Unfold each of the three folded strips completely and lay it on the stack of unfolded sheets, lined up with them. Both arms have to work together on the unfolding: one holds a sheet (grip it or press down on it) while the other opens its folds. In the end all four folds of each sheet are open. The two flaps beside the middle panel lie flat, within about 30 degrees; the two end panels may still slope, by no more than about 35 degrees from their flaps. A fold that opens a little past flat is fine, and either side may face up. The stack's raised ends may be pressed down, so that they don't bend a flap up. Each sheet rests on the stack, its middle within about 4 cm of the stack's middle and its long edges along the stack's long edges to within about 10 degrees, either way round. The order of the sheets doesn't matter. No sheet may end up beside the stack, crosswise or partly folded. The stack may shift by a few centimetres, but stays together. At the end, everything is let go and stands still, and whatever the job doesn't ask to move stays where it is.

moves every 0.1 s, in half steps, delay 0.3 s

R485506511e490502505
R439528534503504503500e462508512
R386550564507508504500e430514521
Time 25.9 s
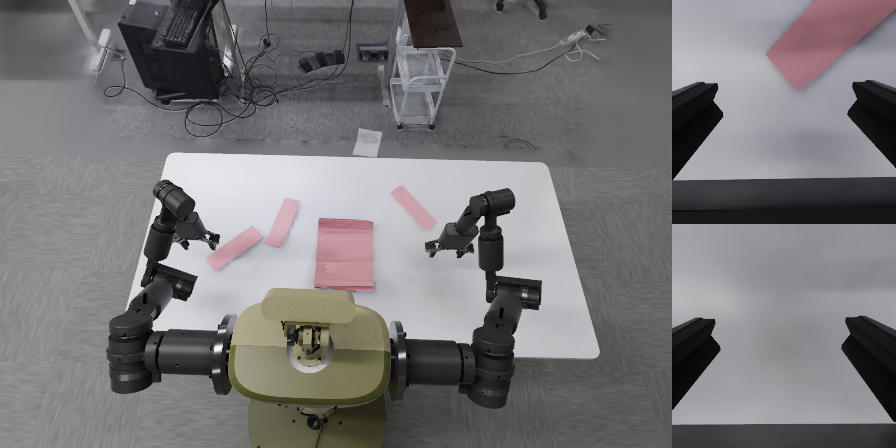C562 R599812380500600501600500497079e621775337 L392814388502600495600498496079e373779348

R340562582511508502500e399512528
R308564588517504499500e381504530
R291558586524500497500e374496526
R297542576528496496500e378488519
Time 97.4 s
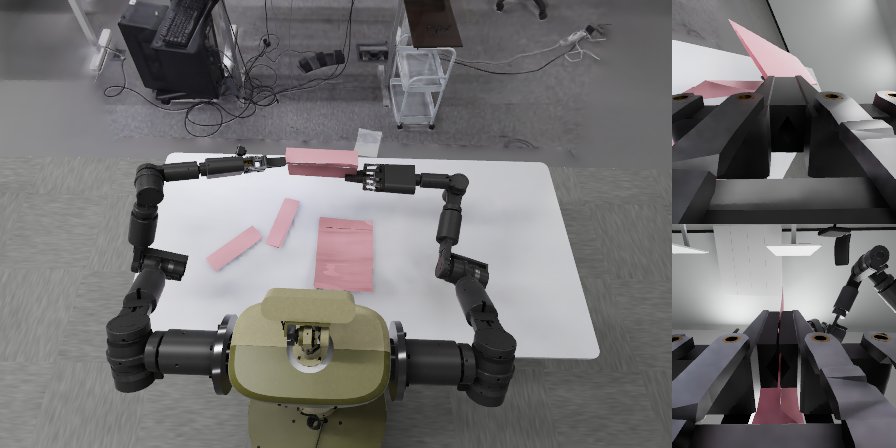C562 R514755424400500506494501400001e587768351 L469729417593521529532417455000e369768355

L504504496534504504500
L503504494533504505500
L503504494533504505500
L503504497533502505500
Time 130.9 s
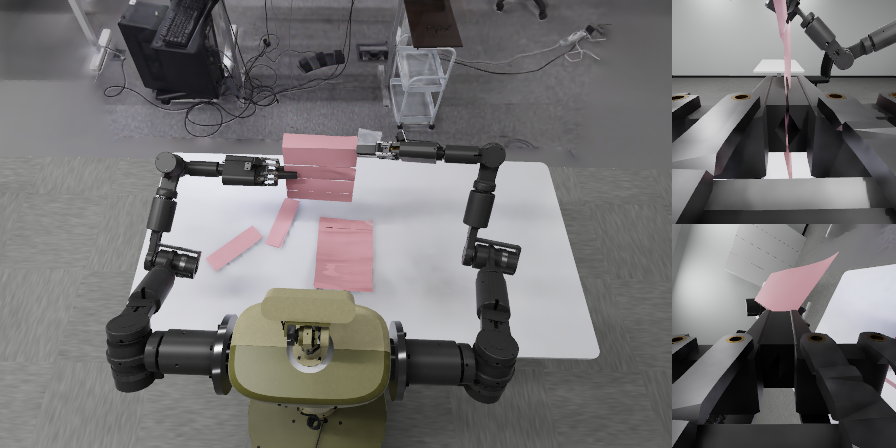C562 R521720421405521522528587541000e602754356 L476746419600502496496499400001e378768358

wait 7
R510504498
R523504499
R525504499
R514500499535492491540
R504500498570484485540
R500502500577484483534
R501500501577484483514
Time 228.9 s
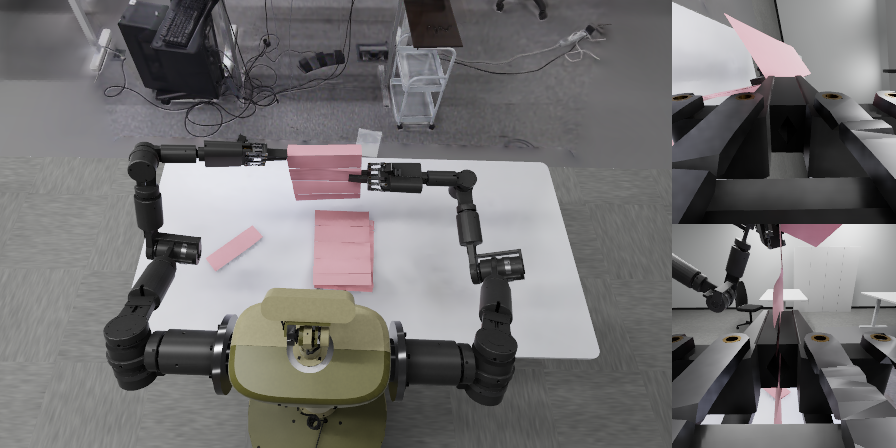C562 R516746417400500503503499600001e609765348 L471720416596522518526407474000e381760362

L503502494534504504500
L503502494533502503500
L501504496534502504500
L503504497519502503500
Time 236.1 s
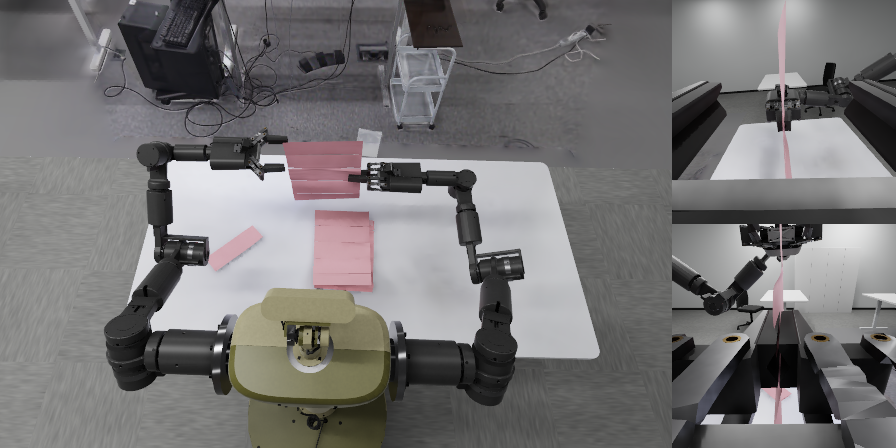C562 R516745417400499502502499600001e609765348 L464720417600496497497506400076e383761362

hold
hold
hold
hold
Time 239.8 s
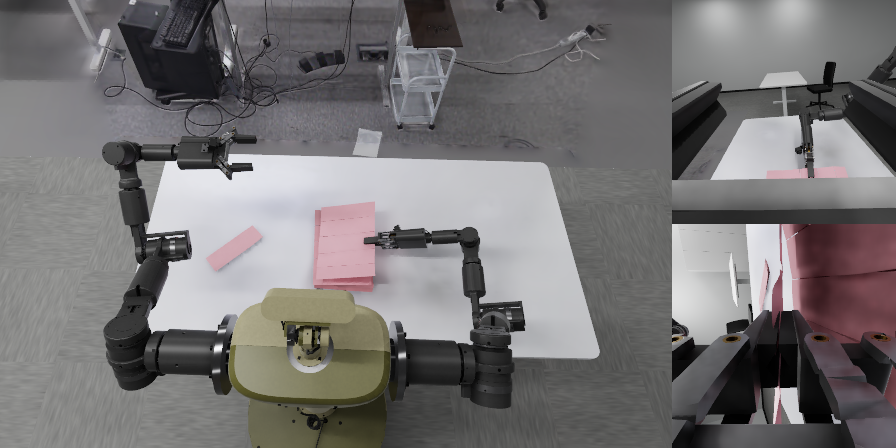C562 R533821397406534509534594499001e615792320 L453719417600496497498507400076e374759361

hold
R499498501500500500527
R500500500500500500527
R500500500500500500523
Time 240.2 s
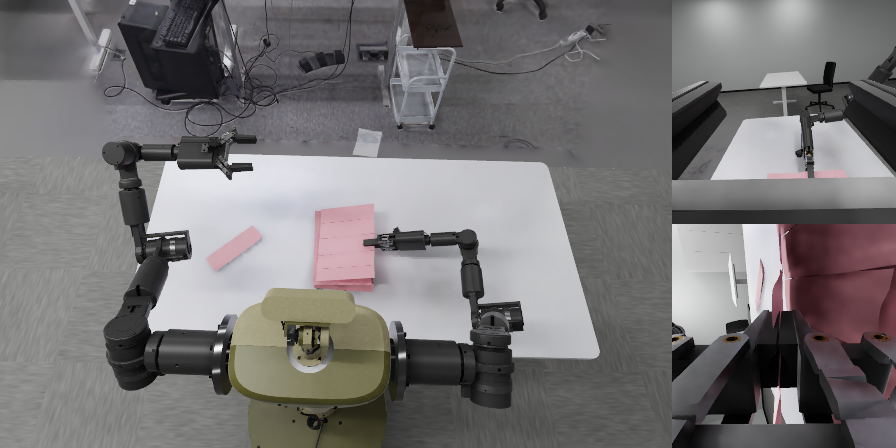C562 R533824397406534509534594499001e614792320 L453719417600496497498507400076e374759361

R500500500500500500506
hold
hold
hold
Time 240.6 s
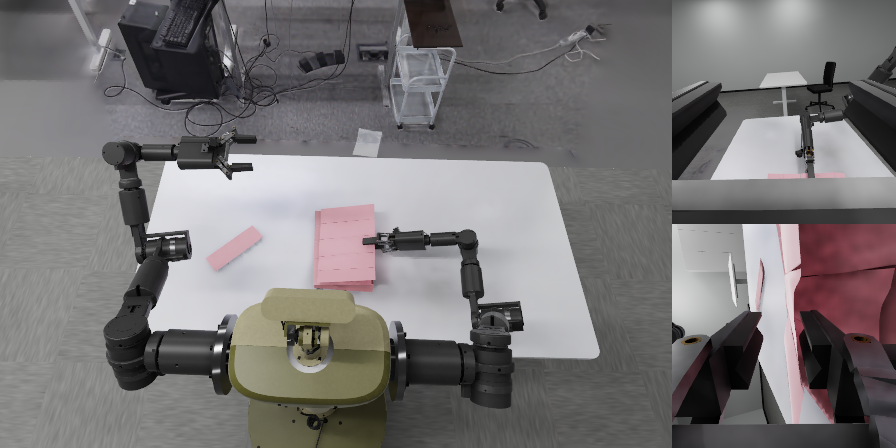C562 R533824397406534509534594499027e614792320 L453719417600496497498507400076e374759361

R500504500501500490500
R499506501500500482500
R499508499500500479500
R500508500500500479500
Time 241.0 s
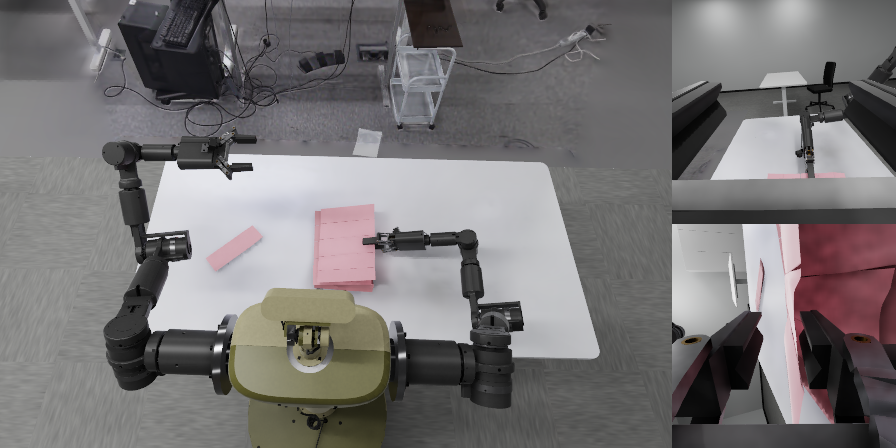C562 R533824397407536509536593498027e615792320 L453719417600496497498507400076e374759361

R503518500499500477500
R506526500499500477500
R507530501500498479500
R506524500501498484500
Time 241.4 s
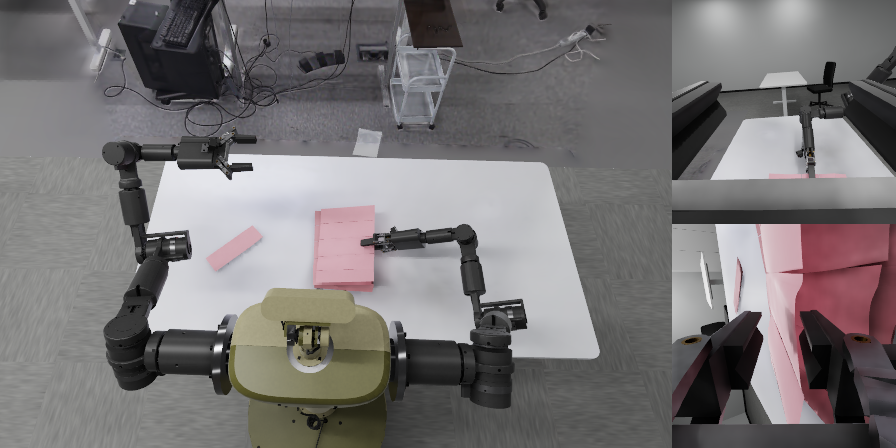C562 R533827397414551509550586497027e616791320 L453719417600496497498507400076e374759361

R504520501499500489500
R514512499
R525502499
R528500499
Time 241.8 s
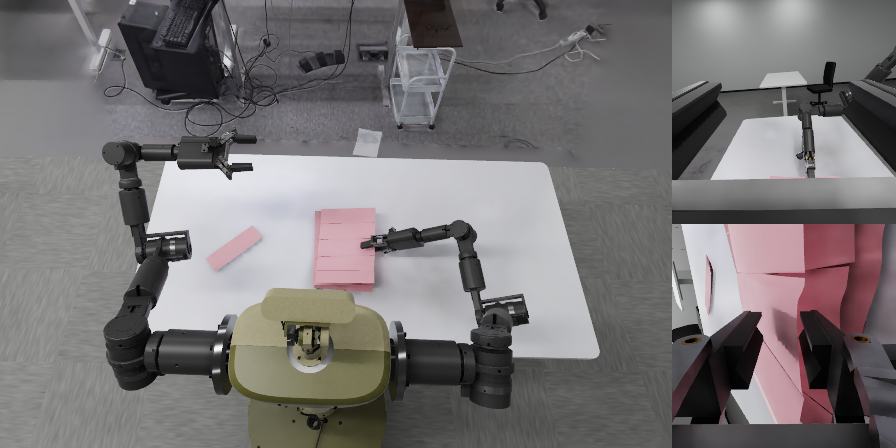C562 R534832397421561508561579497027e618789322 L453719417600496497498507400076e374759361

R528500499
R528500499
R528500499
R525502499
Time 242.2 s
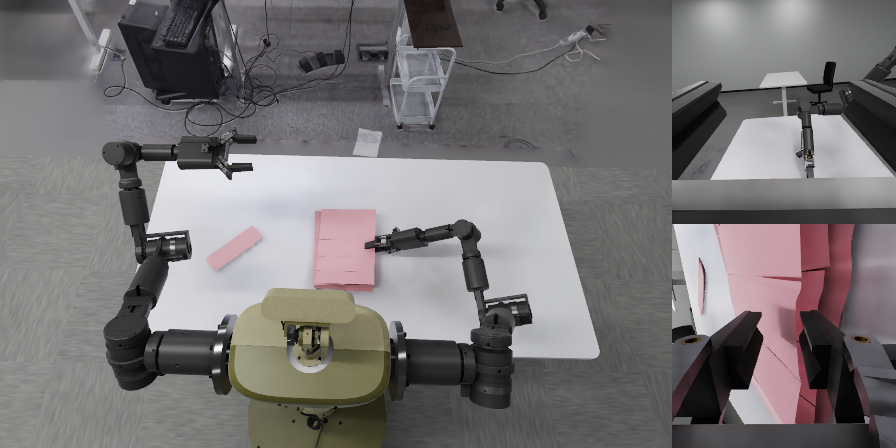C562 R539832397422561508561579498027e620788322 L453719417600496497498507400076e374759361

R525498499
R528496499
R530494500
R523496499
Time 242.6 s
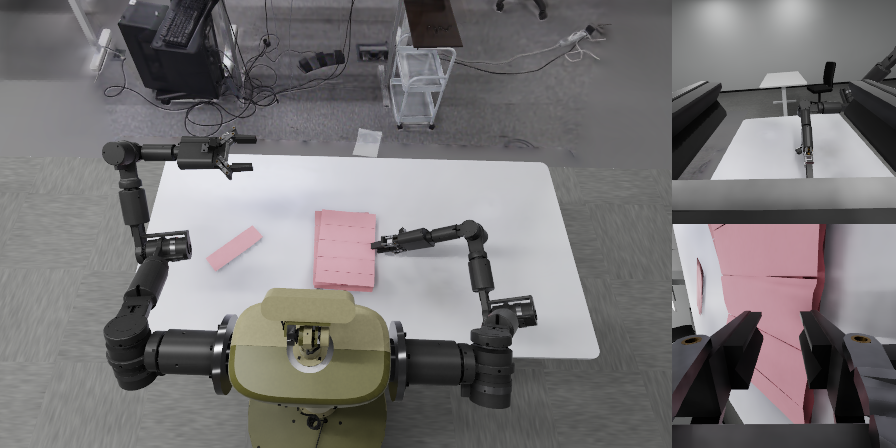C562 R545832397422561508561579498027e623787321 L453719417600496497498507400076e374759361

R513486498
R508476500
R507472501
R508474500
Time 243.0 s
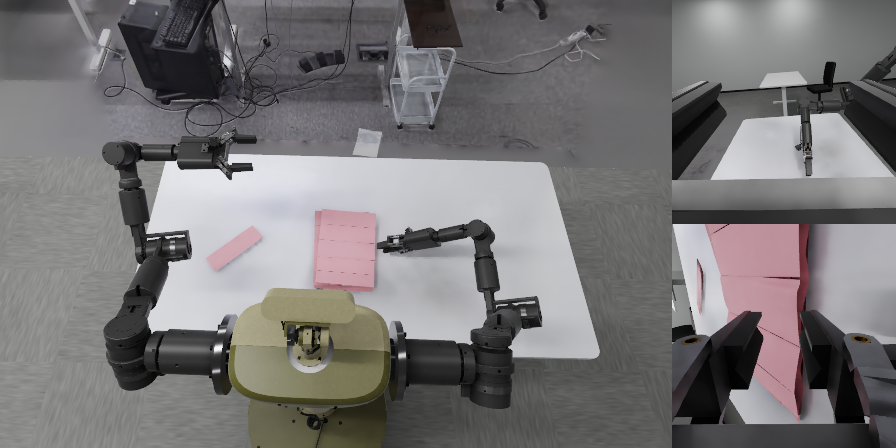C562 R549831396422562508562579497027e625786320 L453719417600496497498507400076e374759361

R507474498
R504482498
R501480501500500500540
R500476500500500500540
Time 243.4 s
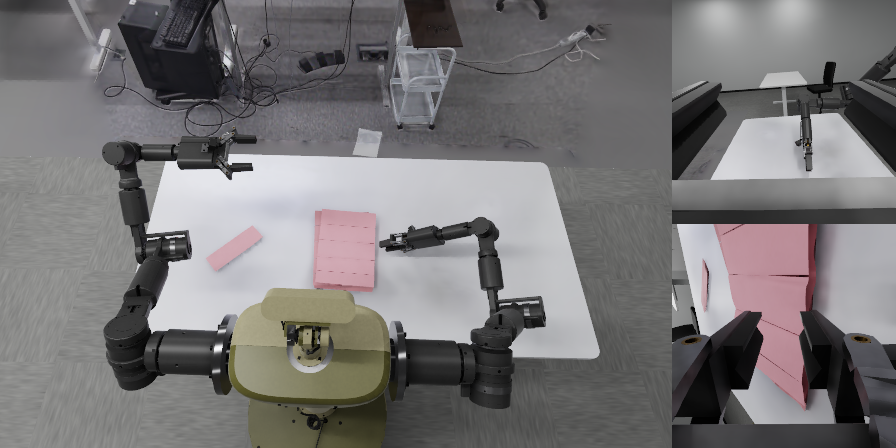C562 R551825396422561508561579497027e627785321 L453719417600496497498507400076e374759361

R500472500500500500540
R500472500500500500521
R501470501500500500509
R501470501
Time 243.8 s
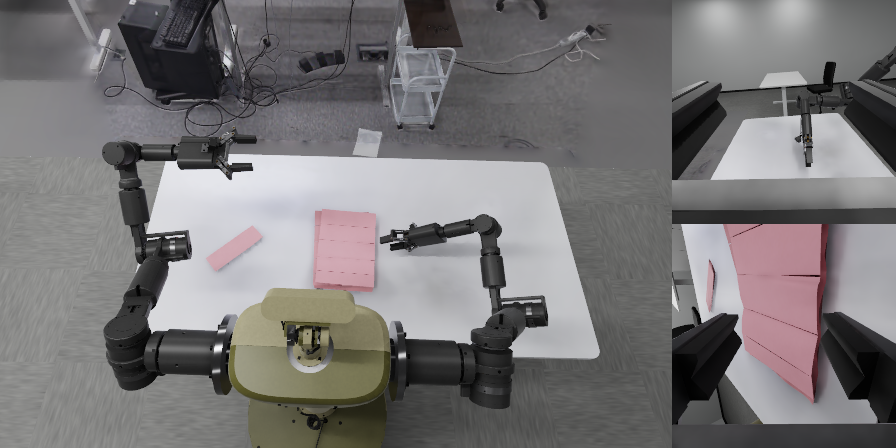C562 R551821396422561508561579497068e628784322 L453719417600496497498507400076e374759361

R500476500
R500488500
hold
hold
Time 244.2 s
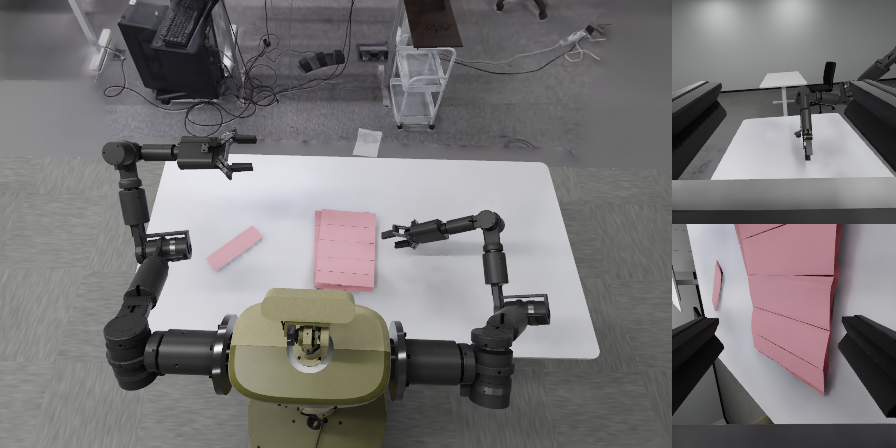C562 R551815396422561508561579497076e629782323 L453719417600496497498507400076e374759361

hold
L503516500497500503500e499504499
L510558501490500518500e496506496
L514616499481498536500e487510494
L510668495472494552500e479516487
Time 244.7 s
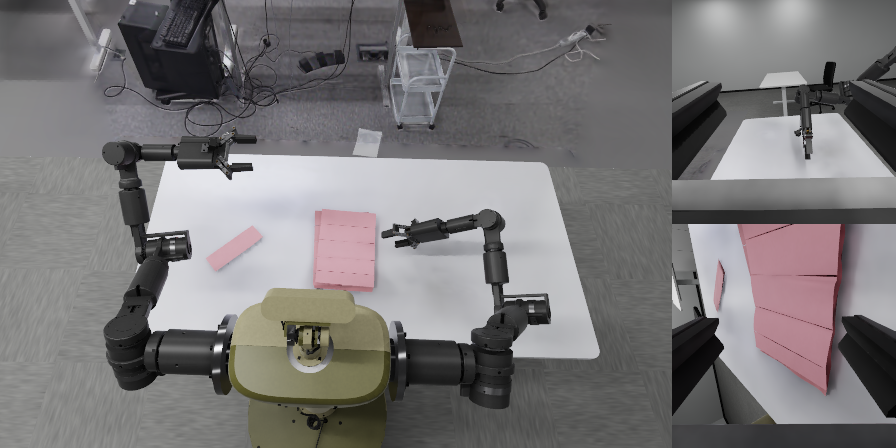C562 R551814396422561508561579497076e629782323 L453720417600496497497506400076e374760360

L492710488465490566500e475520483
L469736478463486574500e471520482
L442746469462482581500e469522480
L413742459465480584500e471520479
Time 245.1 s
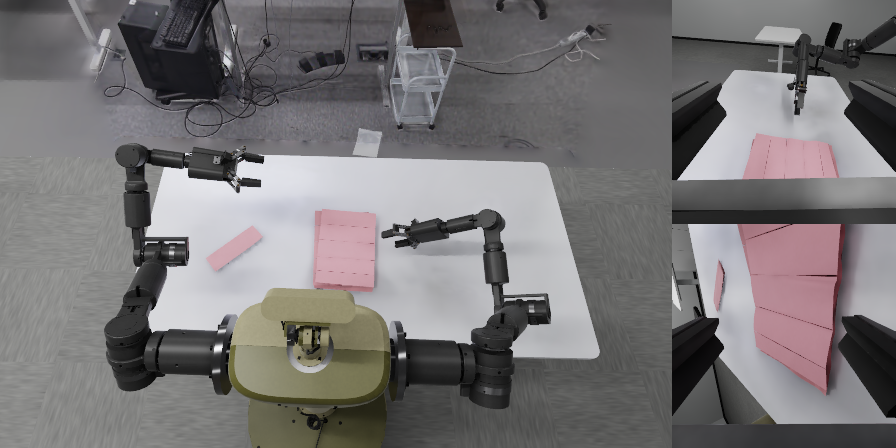C562 R551814396422561508561579497076e629782323 L454753416595532498503485401076e370762358

L389722453472476582500e472522477
L376696450479474580500e472522475
L374662448487476574500e475520477
L380628454493480564500e478518477
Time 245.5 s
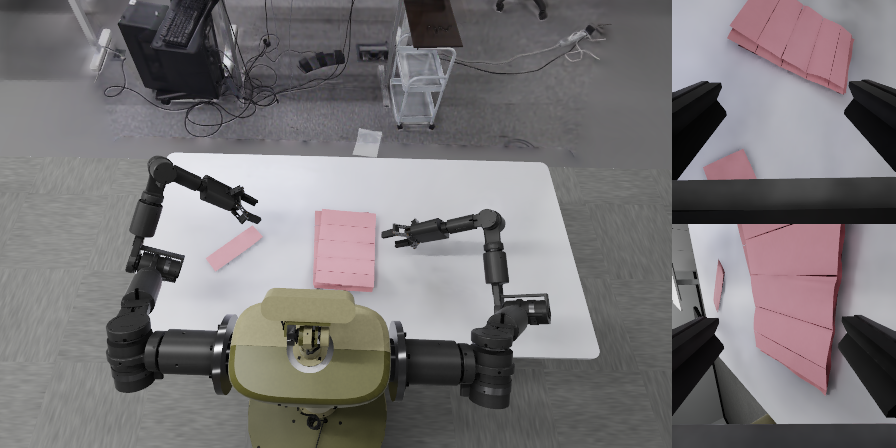C562 R551814396422562508561579497076e629782323 L437803408560580496534470411076e365767354

L394596459499482555500e482516481
L416568468501486544500e485512484
L441546476503492530500e489510488
L464524486504494517500e492506490
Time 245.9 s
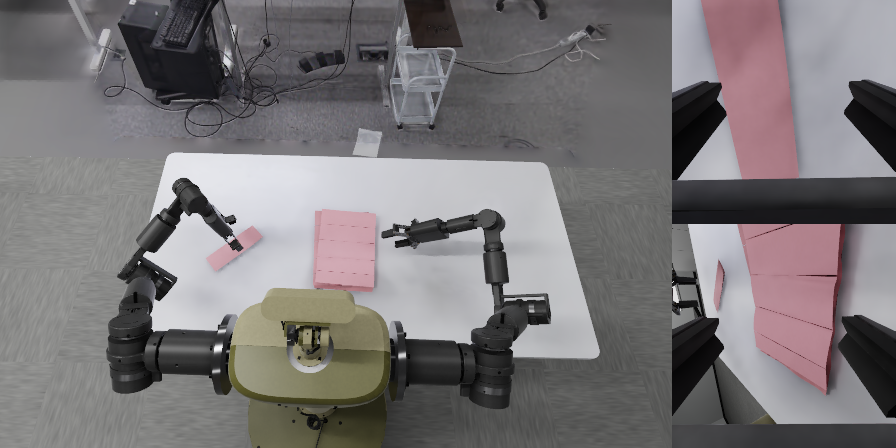C562 R551814396422562508561579497076e629782323 L413832398515599497559488420076e360771350

L487510494502498507500e497502497
hold
hold
hold
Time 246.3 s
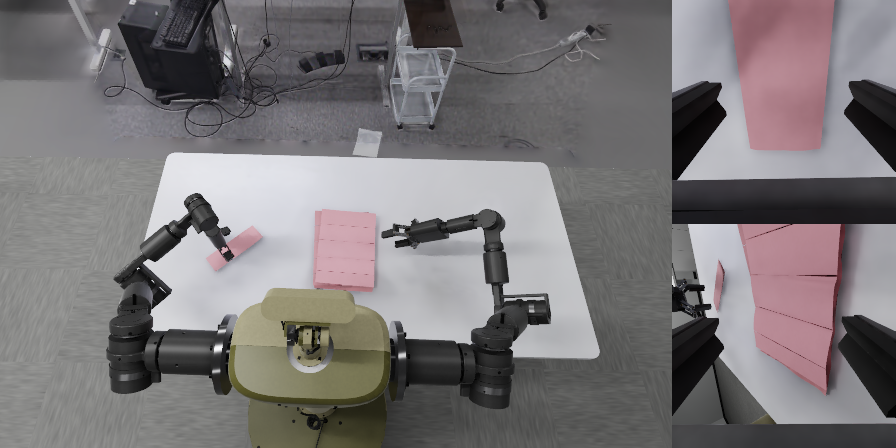C562 R551814396422562508561579497076e629782323 L404838395501600499563498423076e358772347

hold
L500506500
L501512499500498500500
L500514497
L500514497
L501512499500498500500
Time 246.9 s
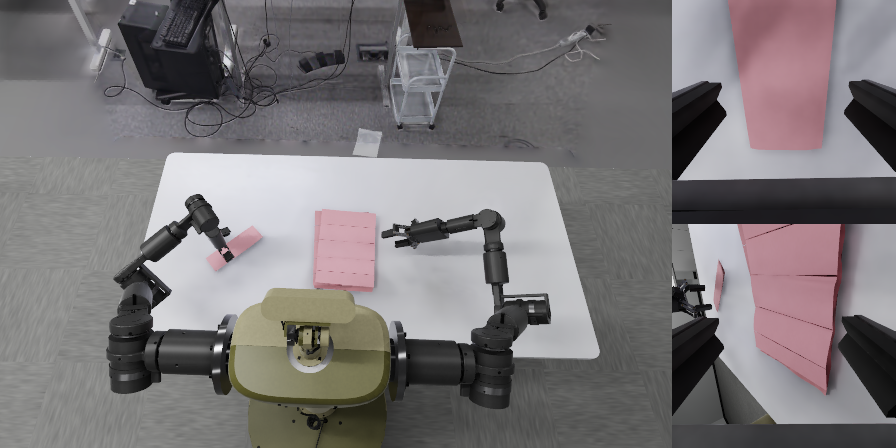C562 R551814396422562508561579497076e629782323 L404839394501600499564499423076e358773347

L501510499
L501510499
L501510499
L501506499
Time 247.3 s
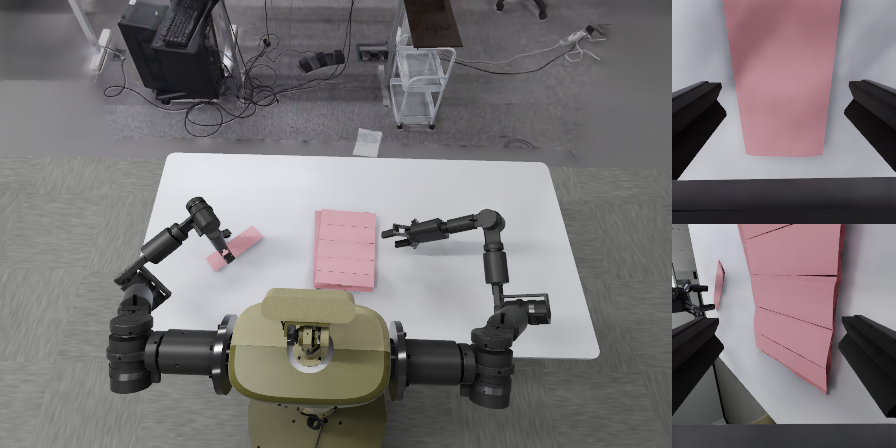C562 R551814396422562508561579497076e629782323 L404842394501600499565499424076e358774346

L500506500
L500506500
L500506500
L500506500
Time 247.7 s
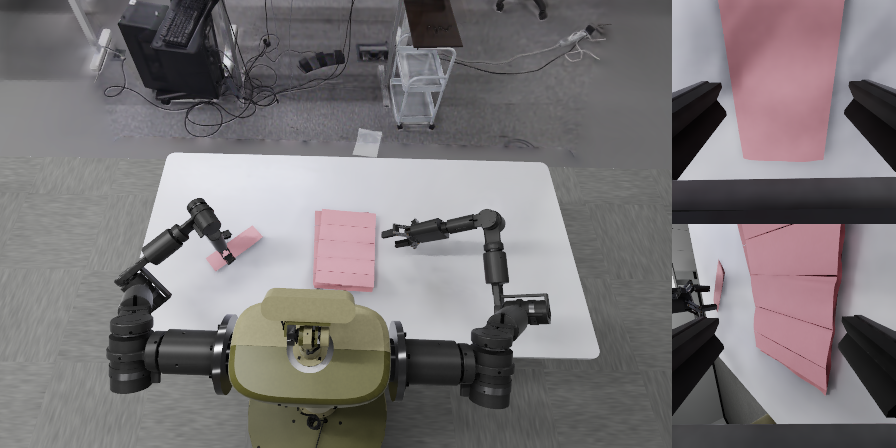C562 R551814396422562508561579497076e629782323 L404843394501600499565499424076e358775346

L500506500
L500504500
L500502500
L500504500
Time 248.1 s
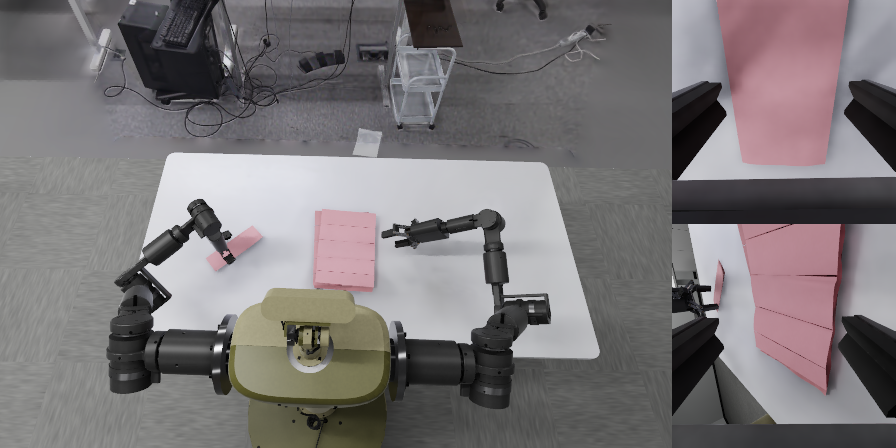C562 R551814396422562508561579497076e629782323 L404844394500600499565499424076e358775345

L500506500
L501506499
L500504500
L500504500
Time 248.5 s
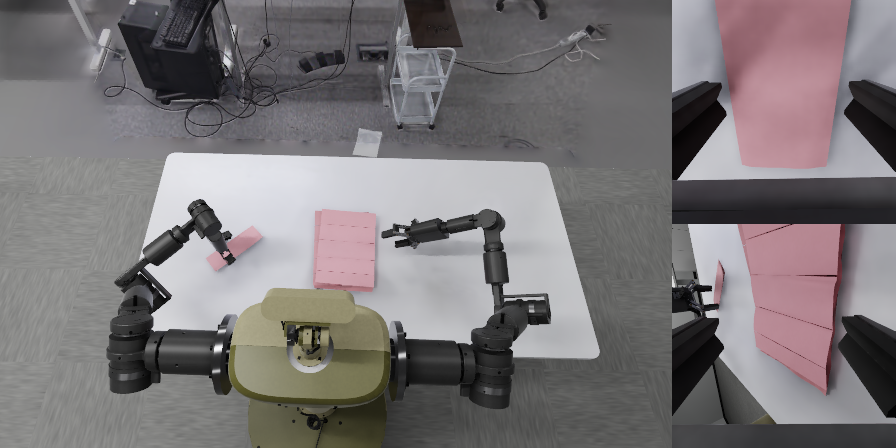C562 R551814396422562508561579497076e629782323 L404845394500600499565499424076e358775345

L500506500
L500506500
hold
hold
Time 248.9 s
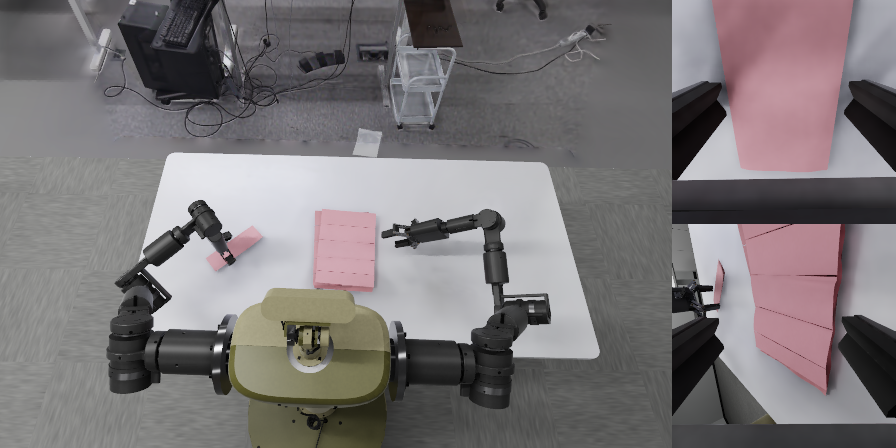C562 R551814396422562508561579497076e629782323 L404846394501600499565499424076e358775345

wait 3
L499502501
L499504501
L497504503
L497502503
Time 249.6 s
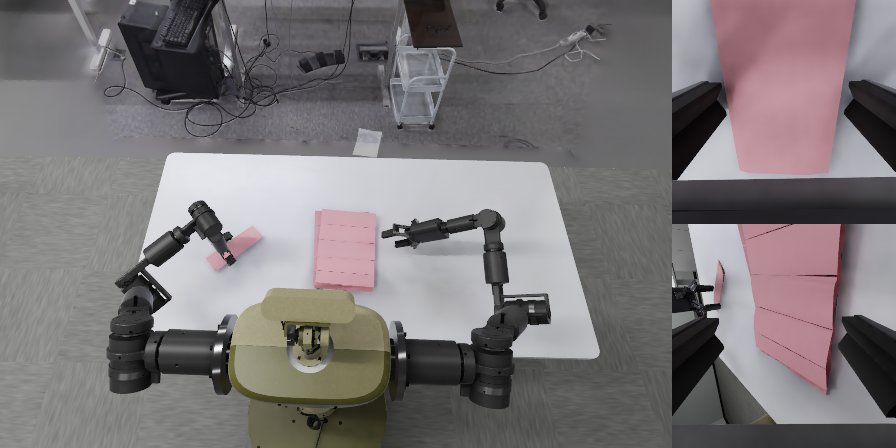C562 R551814396422562508561579497076e629782323 L404847394501600499565499424076e358776345

L499502501
L499502501500500500495
L499500501500500500495
L500500500500500500495
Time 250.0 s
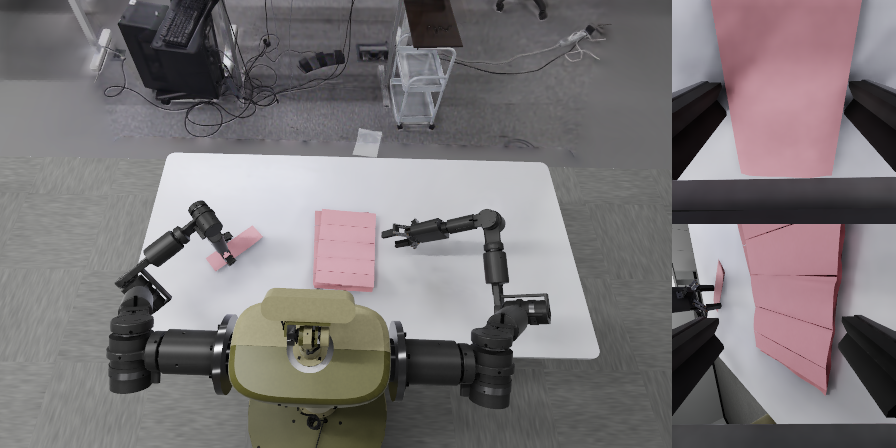C562 R551814396422562508561579497076e629782323 L404847394501600499565499424076e358776345

L500500500500500500495
L500500500500500500495
L500500500500500500495
L500500500500500500495
